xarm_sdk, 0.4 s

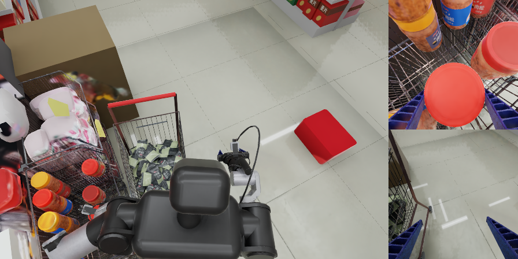R 442 -210 237, 80 14 -58, 18 -98 0, 103. L 87 489 112, 8 64 -76, 99 -12 0, 88. Camera -95 -5 1421, 49 0 -87, 4 -100 2
right.set_servo_cartesian([442.2, -210.0, 237.1, -179.9, -54.7, 10.0])
right.set_gripper_position(850)
left.set_servo_cartesian([87.1, 489.1, 111.9, -180.0, -40.3, 83.3])
left.set_gripper_position(721)

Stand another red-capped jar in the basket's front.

left.set_servo_cartesian([86.8, 487.8, 111.9, -180.0, -40.2, 83.2])
left.set_gripper_position(825)
